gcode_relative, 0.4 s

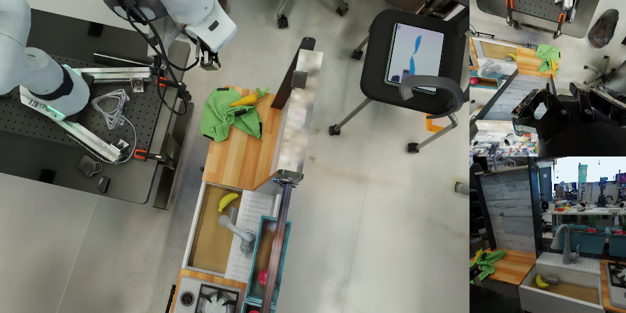R 492 126 488, 14 10 -99, -25 97 6, 51. Camera 643 -250 1227, -5 19 -98, 96 26 0

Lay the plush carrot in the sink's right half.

G91 G1 X8.7 Y10.8 Z-46.2 A-1.0 B-0.6 C2.3 S50.9
